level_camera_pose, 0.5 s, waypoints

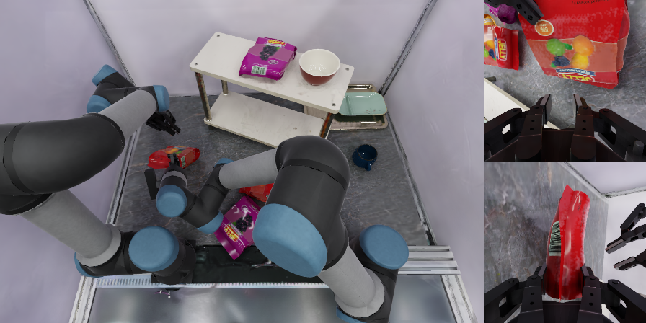R -272 816 466, -21 63 75, -7 -77 63, 35. L -295 793 600, 57 81 -15, -78 59 21, 28. Camera 947, -4 86 50, 100 5 0
R432704366479563575493423563035 L426698400557581485422559521028

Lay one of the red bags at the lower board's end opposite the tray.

R432704366479563575493423563000 L425698400552585486418553521073
